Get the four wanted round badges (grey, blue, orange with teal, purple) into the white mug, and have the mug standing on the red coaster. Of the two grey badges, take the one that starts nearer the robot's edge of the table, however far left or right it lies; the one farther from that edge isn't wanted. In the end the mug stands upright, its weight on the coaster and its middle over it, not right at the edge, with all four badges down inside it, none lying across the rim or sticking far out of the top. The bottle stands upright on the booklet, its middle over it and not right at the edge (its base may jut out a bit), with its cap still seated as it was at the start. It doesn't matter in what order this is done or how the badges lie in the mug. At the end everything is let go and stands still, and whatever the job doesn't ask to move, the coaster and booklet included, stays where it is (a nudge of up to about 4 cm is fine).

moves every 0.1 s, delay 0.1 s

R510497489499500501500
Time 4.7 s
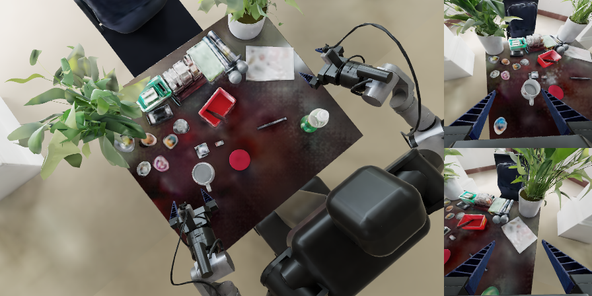C585 R575791353435558549559498581104e671762277 L467793233468559574591497541103e526766130

R521494477498499502500
R532491464
R539491457501498501500
R540494451501498501500
R541497452501499500500
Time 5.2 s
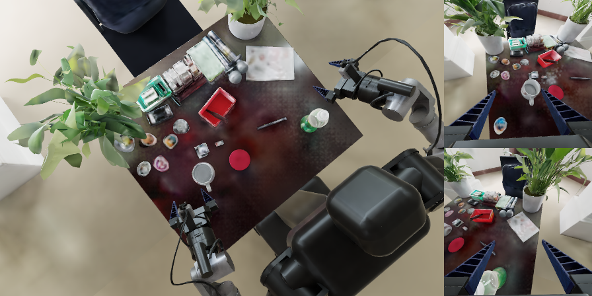C585 R591788335432557547557500582104e681755257 L467793233468559574591497541103e526766130

R537502450501498501500
R536507449501498501500
R530519449
R524527450500500500500
R508539455499499502500
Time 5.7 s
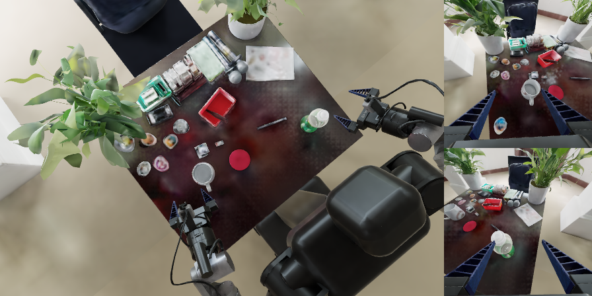C585 R606793308429554545552498585104e684744223 L467793233468559574591497541103e526766130

R498550464498500502500
R490543476
R489534487e498508502
R492517496e504502508
R497507496
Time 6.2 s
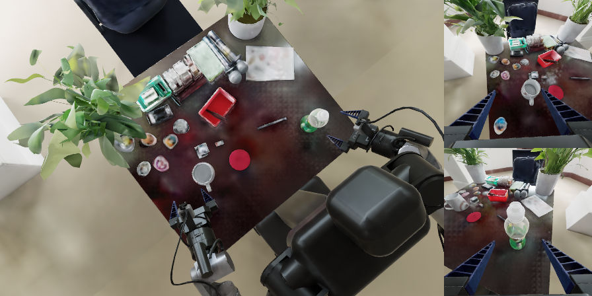C585 R603811298428553544552500585104e677746212 L467793233468559574591497541103e526766130

hold
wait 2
R490512506
R481524512
R474523515e499529527
R474520514e499525528
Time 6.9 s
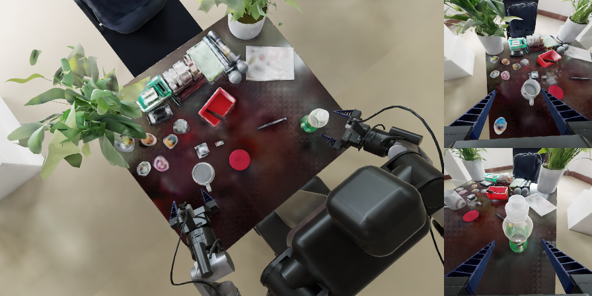C585 R597819302428554545553500585104e676752216 L467793233468559574591497541103e526766130

R478515510
R484511508
R492506504500499500460
R497501501500499500460e502501506
R499500500500499500460
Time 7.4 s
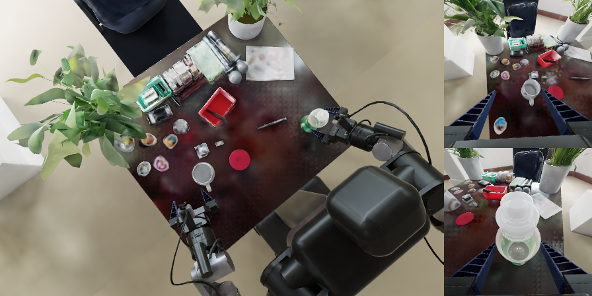C585 R590823306428553544552500586071e675760223 L467793233468559574591497541103e526766130

R499500500500500500479
R500500500500500500484
R500500500500500500484
R500500500500500500484
hold
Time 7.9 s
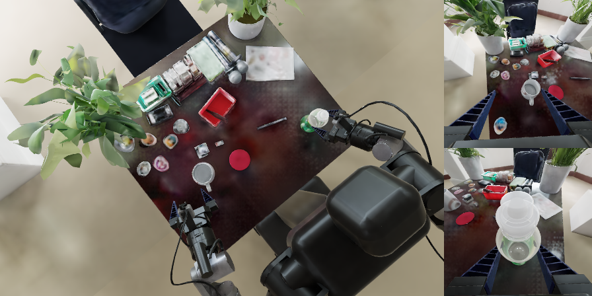C585 R590823306428553544552499586067e674761225 L467793233468559574591497541103e526766130

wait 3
R498491504
R495481508
R484478528501501501490
R476483545
R472487554502502501490
R473492554
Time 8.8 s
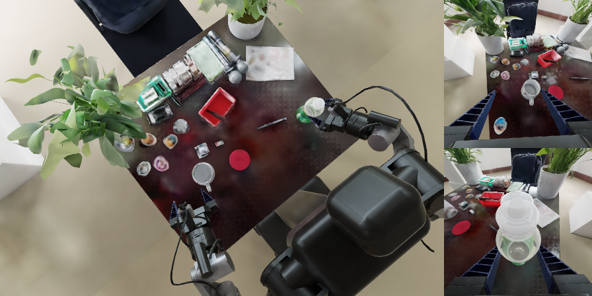C585 R582816321429554545553500585067e668769236 L467793233468559574591497541103e526766130

R472494554500502500490
R473496554500503500490
R473497554
R473498553501502500490e474506551
R474500554501503500490
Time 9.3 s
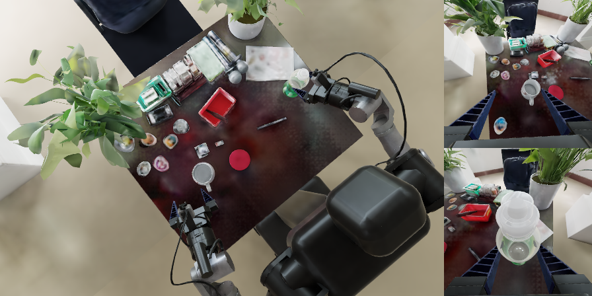C585 R569815348431554548557500582067e654779261 L467793233468559574591497541103e526766130

R472502552
R474506551500501500490
R474507550
R482512533
R491514518
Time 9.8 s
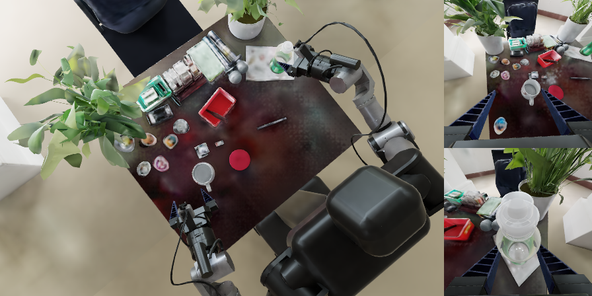C585 R556818372431553550558499581067e640777281 L467793233468559574591497541103e526766130

R498515506
R498510502
R498505499
R499502499
R499502499
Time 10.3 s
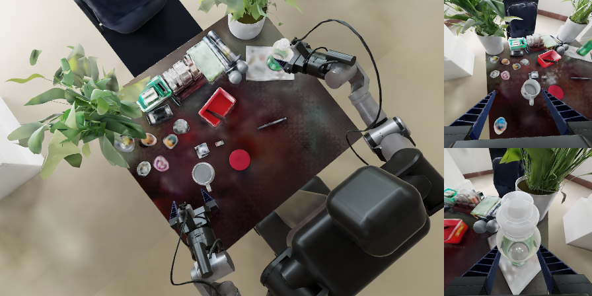C585 R555822374431553550558499581067e637777283 L467793233468559574591497541103e526766130

R499502499
R499501499
R500501499
R500501499
R499501499
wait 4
R500501499500501500537
R500501499500501500537
R501499500500500500527
R501496503501500500508
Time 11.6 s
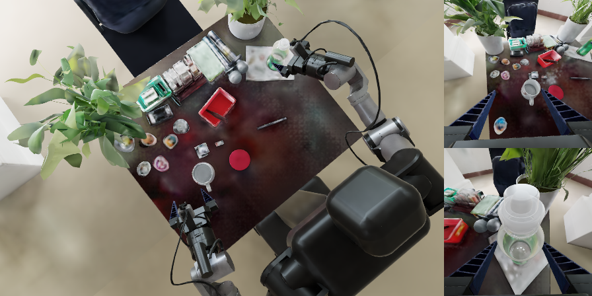C585 R555823373431554549559500581102e637777283 L467793233468559574591497541103e526766130

R501497503
R500497502
R500498501
R511490493
R523482484
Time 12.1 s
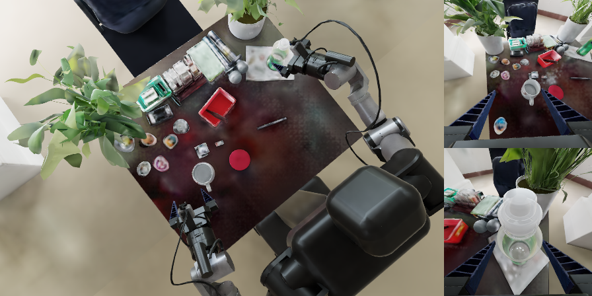C585 R556821372431553550559500581103e640777281 L467793233468559574591497541103e526766130

R532474479
R534469476
R529466479
R525467483
R513480491
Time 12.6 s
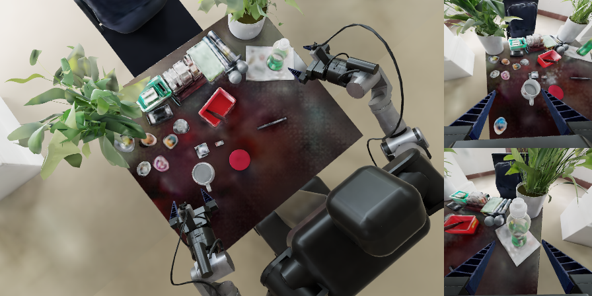C585 R571806362431553550559500581103e653776274 L467793233468559574591497541103e526766130

R505494497
R501502498
R501502499
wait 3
L498513491500498502500
L497525481500496504500
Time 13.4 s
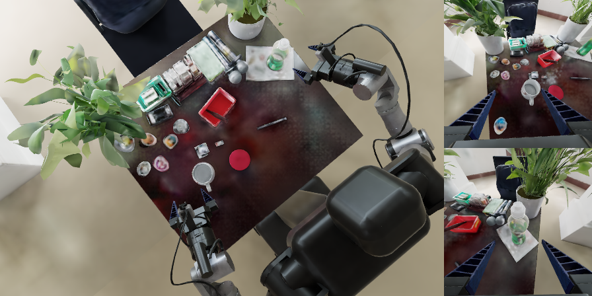C585 R572804361432553550559499581103e655775273 L466794232466558574591499542103e530766130

L497542470501493501490
L495548466502491501490
L495554463502489500470
L496554464503489500475
L495555464503489500473
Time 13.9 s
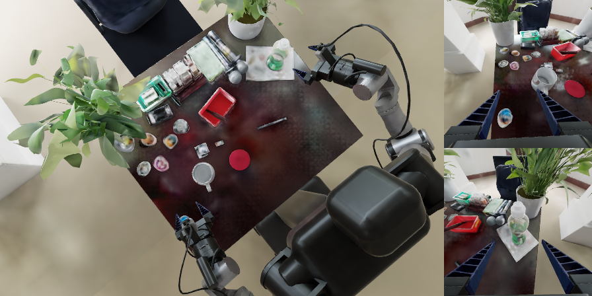C585 R572804361432553550559499581103e655775273 L463817217453552571584501555072e544764127

L495556465502489501485
L497558467502490501492
L499556472501491500500
L500542476498495500500
L504531487499499500500
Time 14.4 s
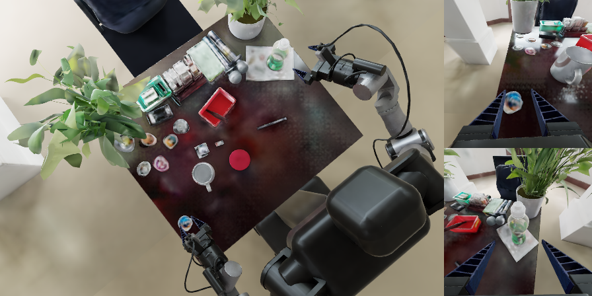C585 R572804361432553550559500581103e655775273 L461841203441548564573500568057e535758123

L500530492500497501500
L500520496
L501507499
hold
hold
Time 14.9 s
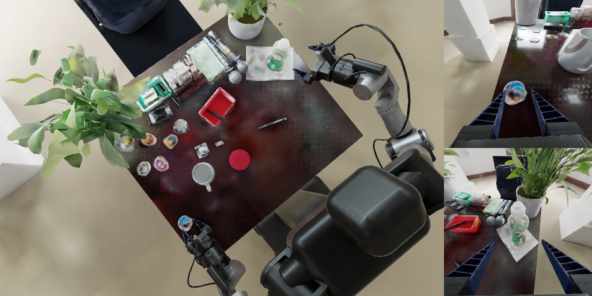C585 R572804361432553550559500581103e655775273 L461848200439548563572500570057e528760125

hold
L501507499
L501514497
L501514497
L500510498
L500507500
L500506500
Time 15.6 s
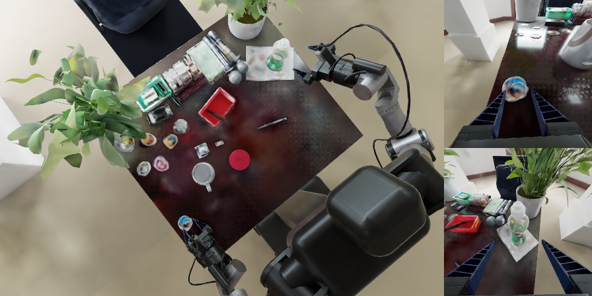C585 R572804361432553550559500581103e655775273 L461854200438548563572501570057e526762127

L500504500
L501503499
L502503499
L502503498
L502503498
L502503499
L502503499
L502503498
L502503498500501499468
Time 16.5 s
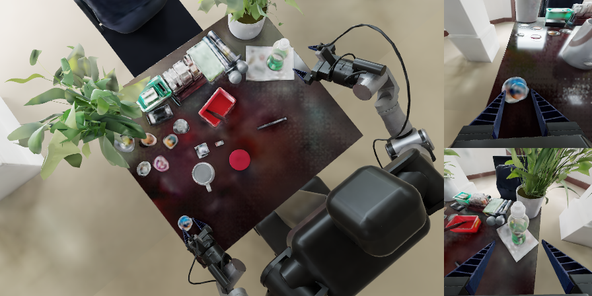C585 R572804361432553550559500581103e655775273 L461854200438547563571501570057e526763128

L502503498500501499468
L503503499499500499480
L503503500499500499486
L503503499500500499486
L503503499500500499486
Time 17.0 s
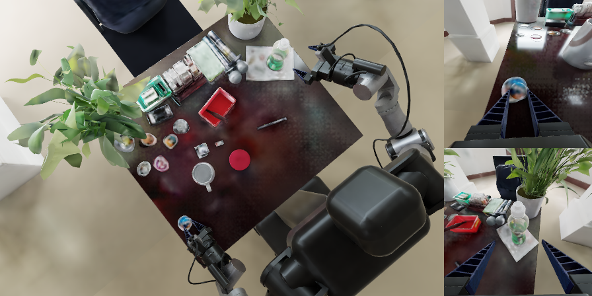C585 R572804361432553550559500581103e655775273 L460854200438546563572501570040e526763127

L503491500498501498490
L504480501496501496490
L505472528500502495490
L503472518494499493490
L502461518487497488490e586546558
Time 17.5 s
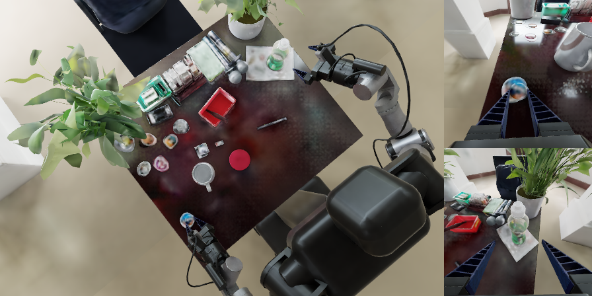C585 R572804361432553550559500581103e655775273 L465846210446553565576497565040e537766129

L501463510476494483490e542542560
L502459520470493479490e492542559
L503458529467491477490e446541564
L503455536465490476490e410535575
L505453547465491477490e388522594
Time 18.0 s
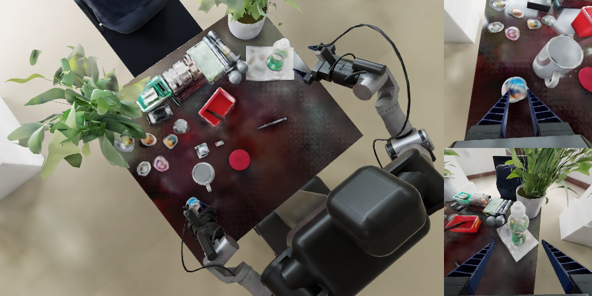C585 R572804361432553550559500581103e655775273 L471838223468583546577495564040e537777152

L508450557465492477490e355489593
L511455567468494480490e352459593
L506463567472497487490e384441596
L500492544483499495490e441457563
L495517522494500501490
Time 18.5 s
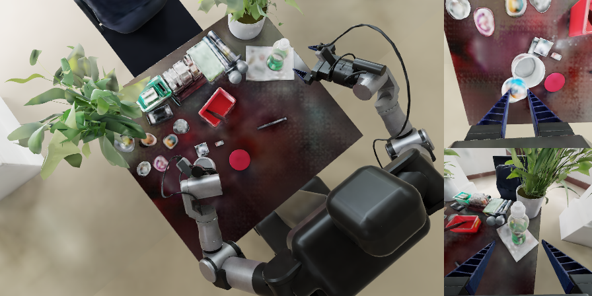C585 R572804361432553550559500581103e655775273 L478825249494599510572497569040e496772181

L500528504
L500523502
L498520499e494496494
L500500500500500500490
L500500500500500500490
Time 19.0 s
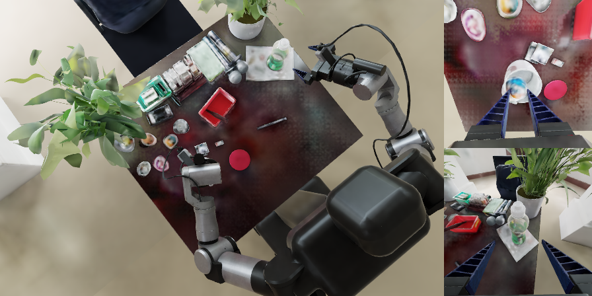C585 R572804361432553550559500581103e655775273 L479834253494600507573499568040e493769187

L498498508
L499503501
L498501499
L498501500e504504501
Le504503501
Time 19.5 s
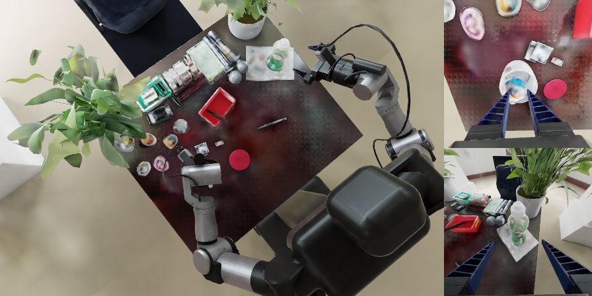C585 R572804361432553550559500581103e655775273 L479833254494599508573499568040e492768187

hold
hold
hold
hold
hold
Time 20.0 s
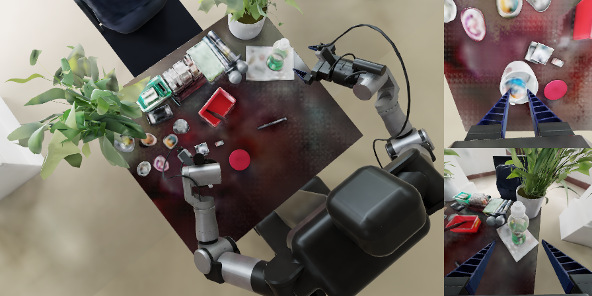C585 R572804361432553550559500581103e655775273 L478833254494599508573499568040e493769187

hold
hold
L498504501
L496508503499499501490
L497510504
L499511504500499500490e495495502
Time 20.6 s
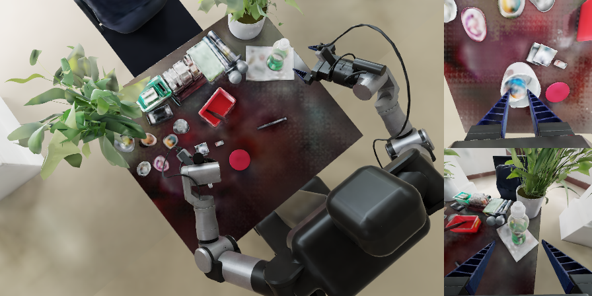C585 R572804361432553550559500581103e655775273 L477836254493599507572500569040e493769188

L499507501e494495500
L498502499
hold
hold
L499500500500500501514
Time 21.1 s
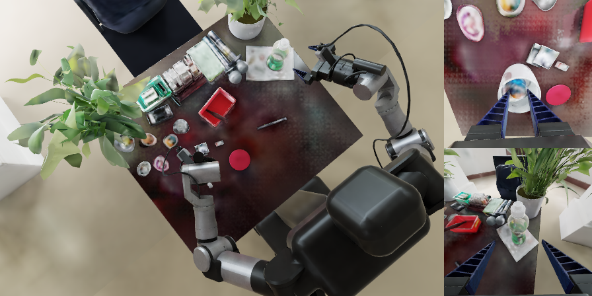C585 R572804361432553550559500581103e655775273 L477838255493600507572500570040e492768188

L499499500500499501506
hold
hold
hold
L500482500500500500506
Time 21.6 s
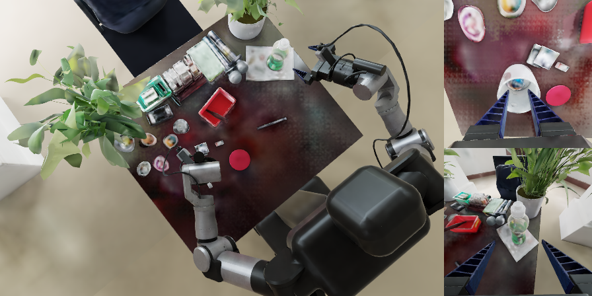C585 R572804361432553550559500581103e655775273 L477838255493599507571500570043e491767187

L500465500500500500506
L475468508510503509505
L452481512518505516500e487489464
L446500507520504518512e495495454
L449512508521505519512
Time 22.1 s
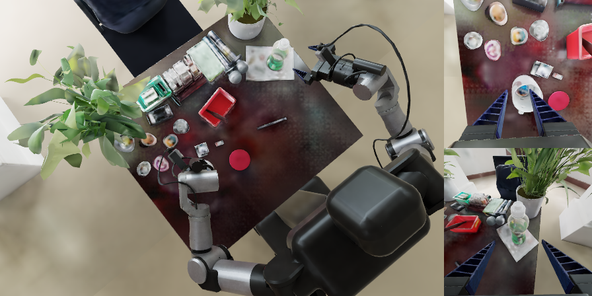C585 R572804361432553550559500581103e655775273 L460827259475592528575500567054e489765177

L455522505522505518515
L455523504522505517510
L456531501522504516506
L458534502521503515500
L474527497512502509500
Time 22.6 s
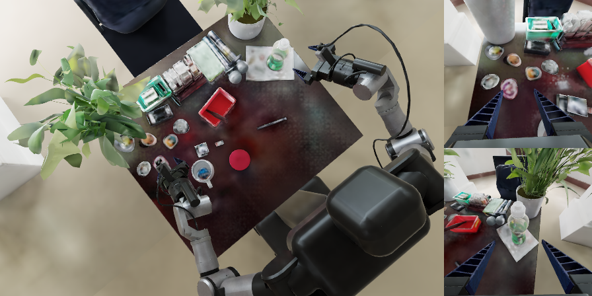C585 R572804361432553550559500581103e655775273 L439836264455564563581499559070e496770164

L482527496508501506500
L482529503512502508500
L490525499506501504500
L496510496
L498498501
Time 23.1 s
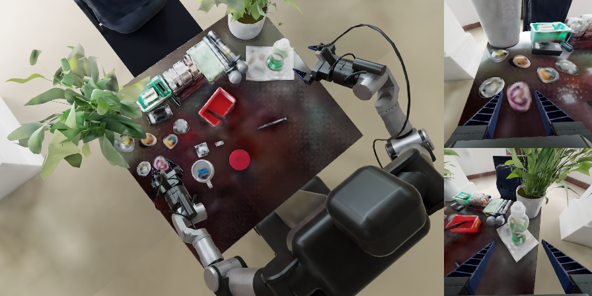C585 R572804361432553550559500581103e655775273 L431849263451548573583500556070e501775171

hold
hold
L501506500
L502513499
L503514499
L501510500
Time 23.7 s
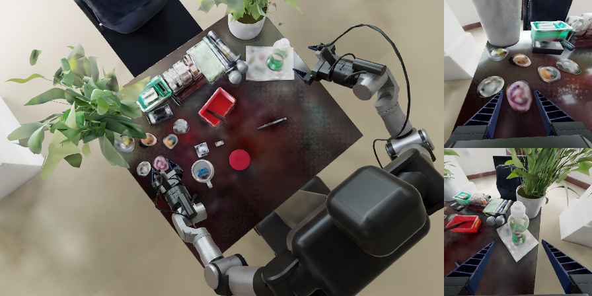C585 R572804361432553550559500581103e655775273 L431852263451548573583499556070e501775173

L500506501
L501506501
L501504500
L501503500
L502503499
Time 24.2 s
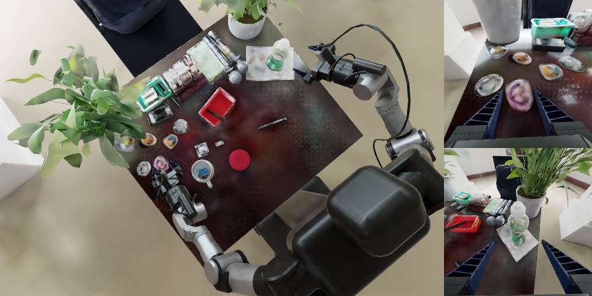C585 R572804361432553550559500581103e655775273 L431854263451547573583500556070e501776175

L502503499
L502502499
L502502499
L502502499
L501502499
L501502499
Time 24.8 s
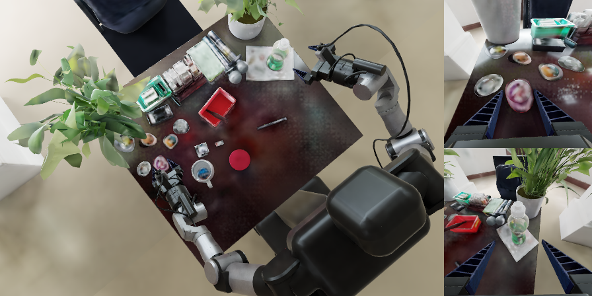C585 R572804361432553550559500581103e655775273 L431854263451547573583500556070e501776175

L501502499500500500469
L501502499500500500469
L502502500500500500481
L500500500500499500486
L500500499500499500486
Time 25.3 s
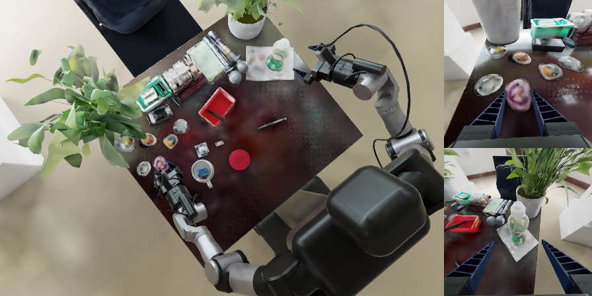C585 R572804361432553550559500581103e655775273 L431854263450547573583500557054e501776174

L500500499500500500486
L502489499498500498490
L504478499496500497490
L516466499490501493490
L516473502492501494490
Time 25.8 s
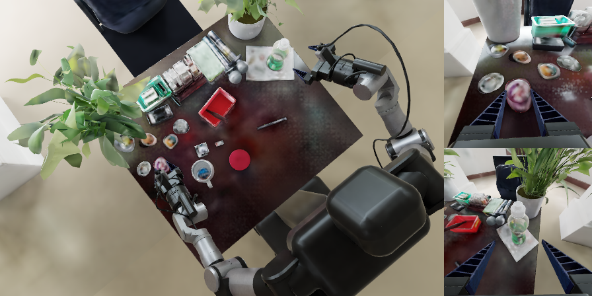C585 R572804361432553550559500581103e655775273 L434849260453558567581500558054e499773169

L526468504489502493490
L534470496481500487490
L537460501480502486490
L538464502480502486490
L537467501479502486490
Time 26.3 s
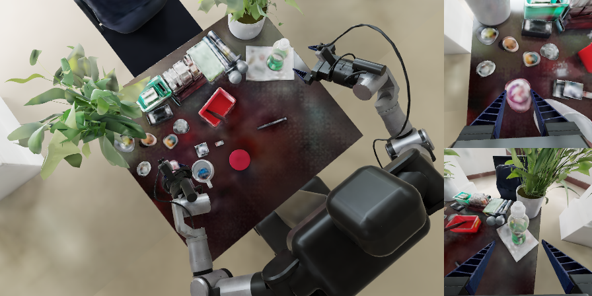C585 R572804361432553550559500581103e655775273 L451835257470586542582500558054e489763168

L539468500479501486490
L541468499478501486490
L542475499483501488490
L540480499488500491490
L528497498494500496490
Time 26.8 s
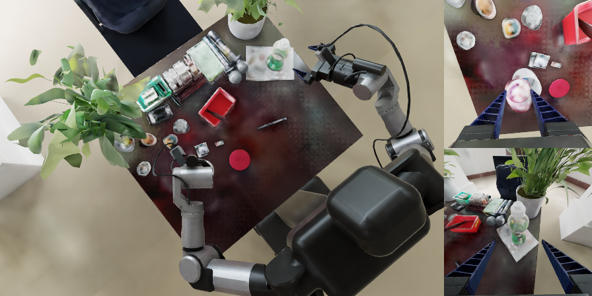C585 R572804361432553550559500581103e655775273 L474823254494599509582500557054e482756184

L515509502
L506517500
L502519501e499499499
L499518501e498497500
L497515500
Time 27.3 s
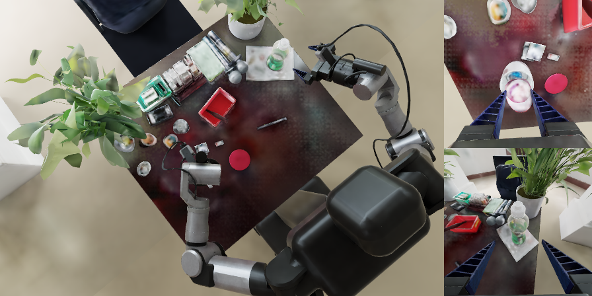C585 R572804361432553550559500581103e655775273 L478831254494600508582500557054e484758186

L498507502
L499502501
L499499502
L499499502
L499499502
L499499502
L499499502
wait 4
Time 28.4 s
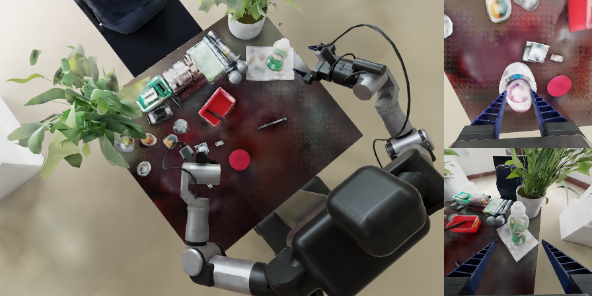C585 R572804361432553550559500581103e655775273 L478833255494599508582500557054e484758186

L500499500500500500514
L500499500500500500506
hold
hold
hold
